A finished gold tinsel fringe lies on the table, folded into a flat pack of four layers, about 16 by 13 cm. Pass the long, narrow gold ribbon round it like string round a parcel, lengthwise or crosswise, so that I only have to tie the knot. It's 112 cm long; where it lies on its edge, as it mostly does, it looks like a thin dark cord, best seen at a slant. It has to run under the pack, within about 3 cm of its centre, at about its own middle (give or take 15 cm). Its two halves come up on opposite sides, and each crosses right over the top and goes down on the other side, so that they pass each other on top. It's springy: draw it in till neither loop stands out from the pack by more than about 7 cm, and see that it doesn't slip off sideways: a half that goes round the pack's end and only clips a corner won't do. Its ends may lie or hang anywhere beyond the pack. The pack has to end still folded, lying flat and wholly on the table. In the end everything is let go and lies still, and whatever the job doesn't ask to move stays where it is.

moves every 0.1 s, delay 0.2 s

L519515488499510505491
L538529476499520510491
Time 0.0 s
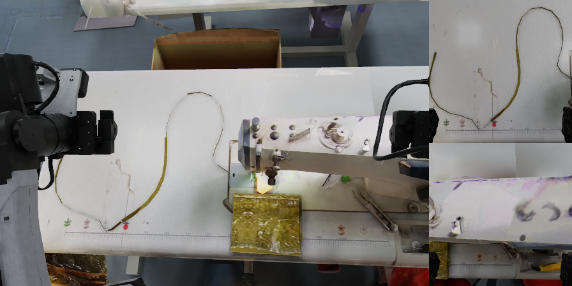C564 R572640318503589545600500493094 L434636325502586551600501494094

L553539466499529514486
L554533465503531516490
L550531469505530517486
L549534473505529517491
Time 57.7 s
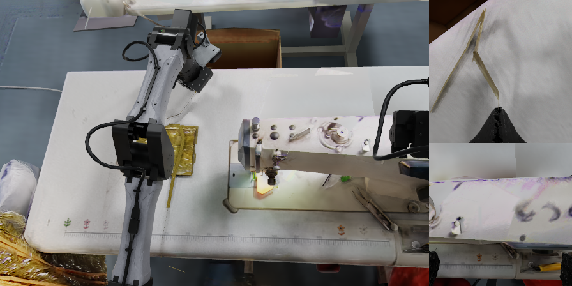C564 R572640318503589545600500493094 L472709394512597521580503440001

L504516493496502500500
L504513494497502500500
L503509497
L502501502
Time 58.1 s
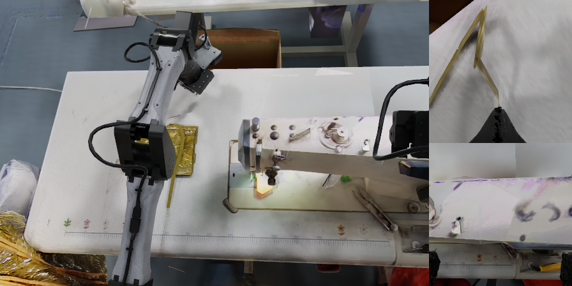C564 R572640318503589545600500493094 L472712392512598517579501439001

L501496505
L501496505
L501496505
L501497505
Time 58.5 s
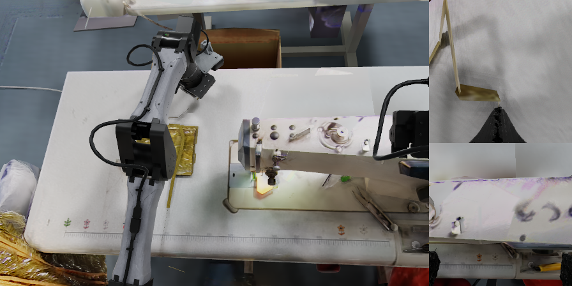C564 R572640318503589545600500493094 L472714391512598514579499438001

L501497505
L501497504
L501497504
L501497504
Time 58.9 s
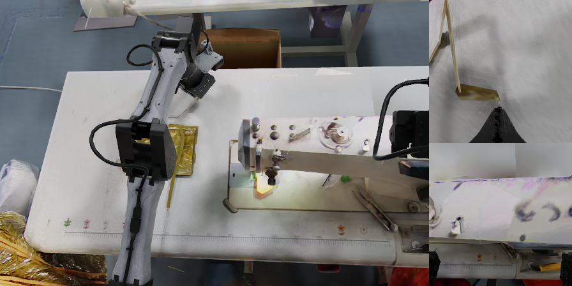C564 R572640318503589545600500493094 L472714391512598514579499438001

L501497504
L501497504
L500497504
L501497504
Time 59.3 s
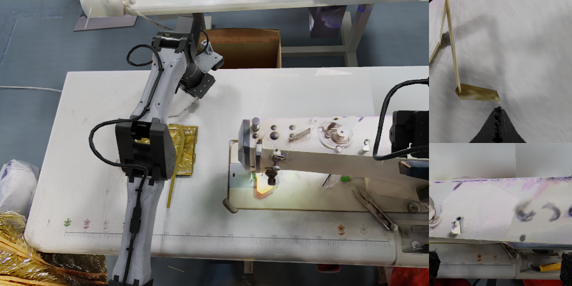C564 R572640318503589545600500493094 L472714391512598514579499438001

L501497504
L500497503
L500497503
L500497502
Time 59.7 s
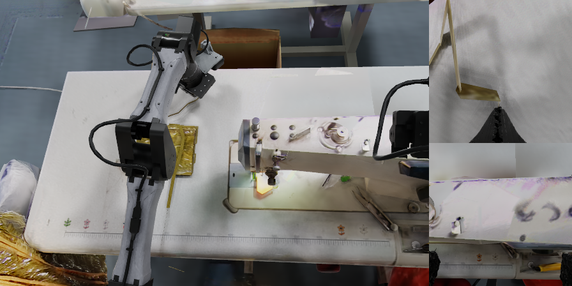C564 R572640318503589545600500493094 L472714391512598515579500438001

L500497501
L500498501
L499498498
L498499494497500500500
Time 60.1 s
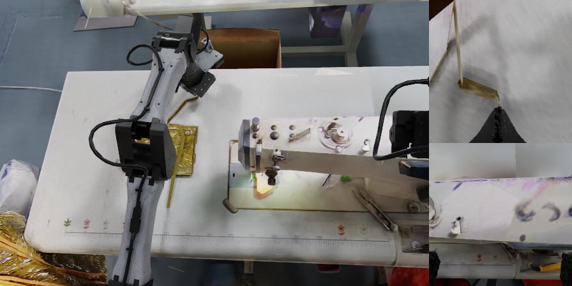C564 R572640318503589545600500493094 L473714393513598518578501438001

L498500492496500501500
L498500493496500501500
L498501493496499501500
L497510490494500501500
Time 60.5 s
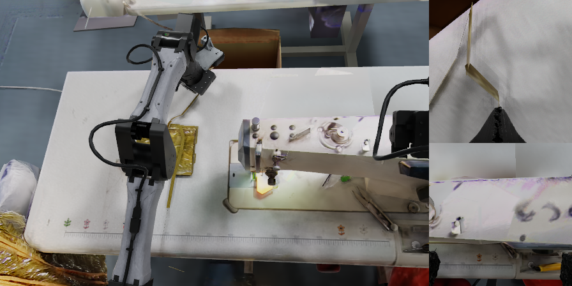C564 R572640318503589545600500493094 L473711395514597521578503438001

L497519487492500501500
L498519490494500501500
L498512494496500501500
L499504498
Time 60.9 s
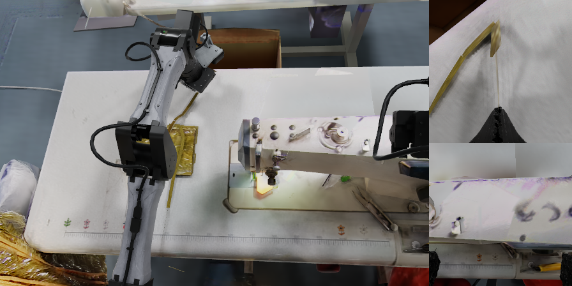C564 R572640318503589545600500493094 L473711394513597519578501438001

L500495504
L500497503
L500497503
L500497503
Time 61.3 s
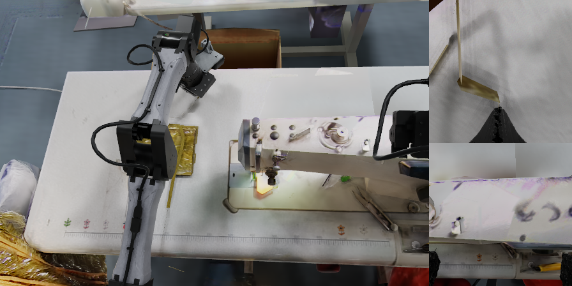C564 R572640318503589545600500493094 L473714392513598515578499438001

L500497503
L500498502
hold
L499501498
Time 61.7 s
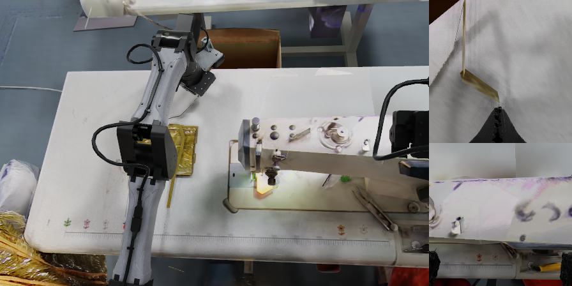C564 R572640318503589545600500493094 L473713393513598517578500438001

L499501498
L499501498
L499501498
hold
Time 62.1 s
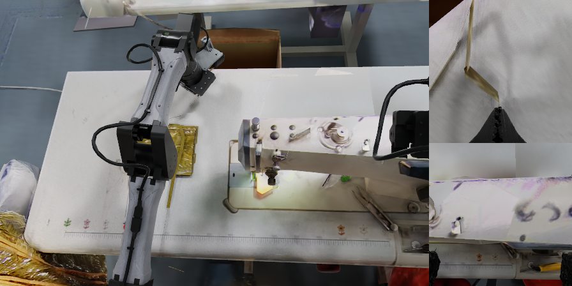C564 R572640318503589545600500493094 L473713393513598517578500438001

hold
L500497501
L500496502
L500496502
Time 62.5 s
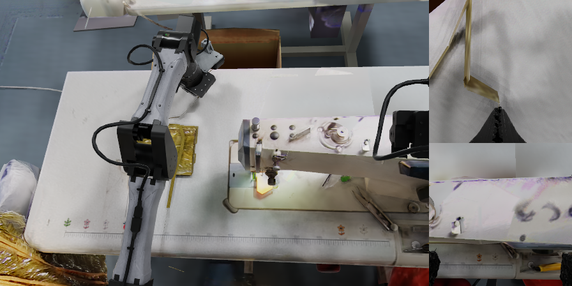C564 R572640318503589545600500493094 L473714392513598515578500438001

L500496502
L500496502
L500496502
L500496502
L500496502
L500497501
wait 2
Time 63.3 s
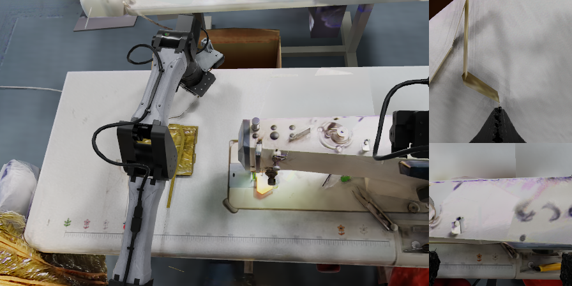C564 R572640318503589545600500493094 L473714393513598516578500438001

hold
hold
L499500500500500500512
L499500500500500500512
L500499500500500500508
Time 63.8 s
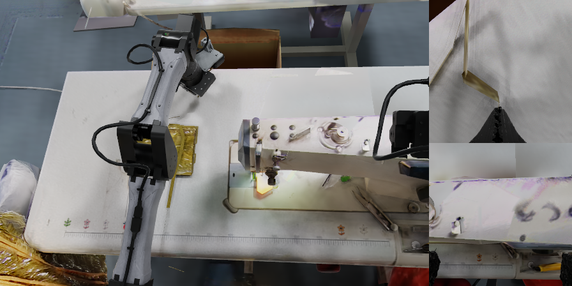C564 R572640318503589545600500493094 L473714393513598516578500438003

hold
hold
hold
L500498501501499500513
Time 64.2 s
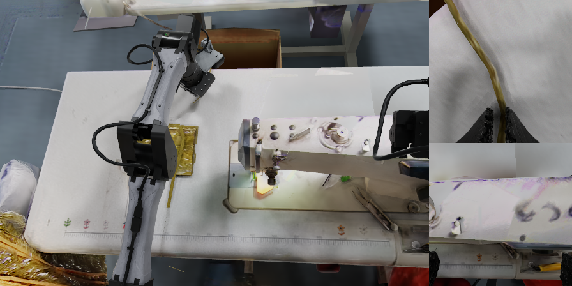C564 R572640318503589545600500493094 L473714392513598516578500438012

L500498501501499500513
L500498501501499500507
L500495503
L500495503
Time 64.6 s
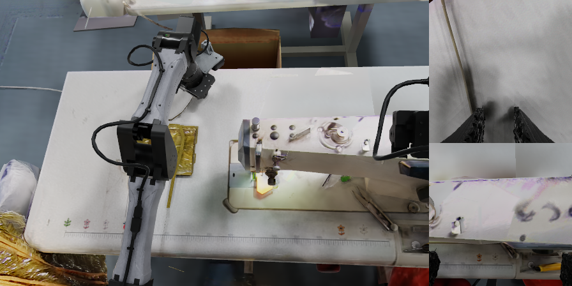C564 R572640318503589545600500493094 L473715391513598514578499438025

L500495503
L500480502
L499466502
L497454497504500499500
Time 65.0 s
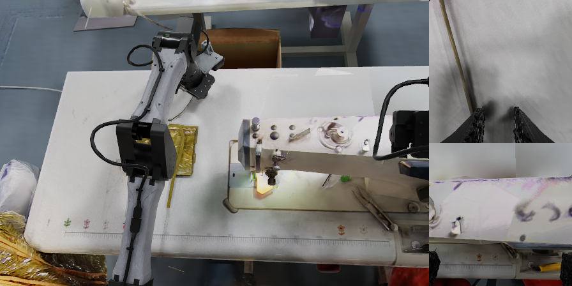C564 R572640318503589545600500493094 L473714391513598515578499438025

L496475490
L495497484494500501500
L496503488494500501500
L497503491496500501500
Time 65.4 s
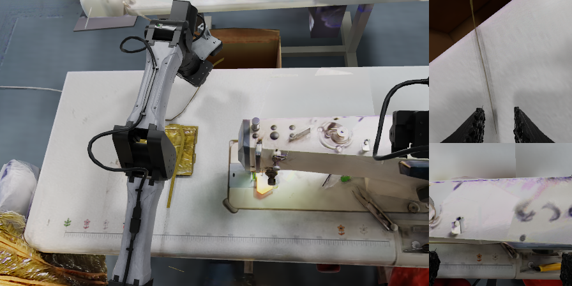C564 R572640318503589545600500493094 L473702394514596523578503438025

L498502495
L499501498
L500502500
L500503500
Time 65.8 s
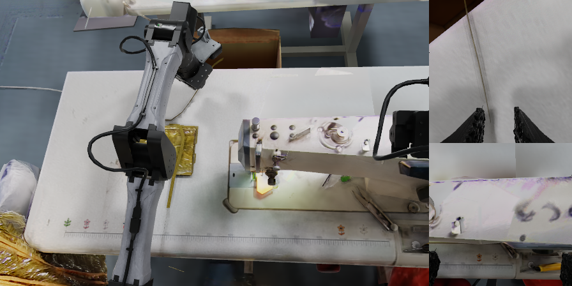C564 R572640318503589545600500493094 L472702391513597519578501438025

L500504500
L500504500
L500504500
L500504500
L500504500
L500504500
L500504500
hold
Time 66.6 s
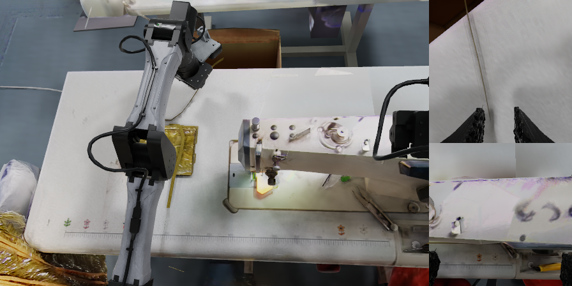C564 R572640318503589545600500493094 L472702391513597519578501438025

L500497503
L500496504
L500495503
L501492504
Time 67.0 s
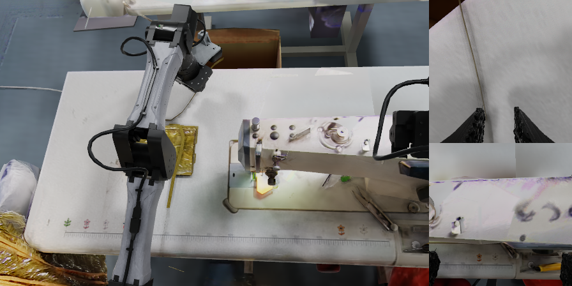C564 R572640318503589545600500493094 L472704390513598516578500438025

L501490503
L500490503
L500493502
L500497501
